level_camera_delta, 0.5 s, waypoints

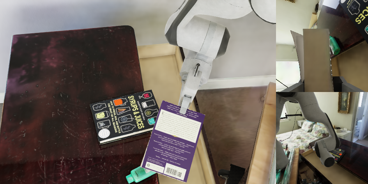R 131 856 548, -33 34 -88, 3 94 35, 24. Camera 978, 0 81 59, 100 0 0

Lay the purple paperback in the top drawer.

R504496490513468493476
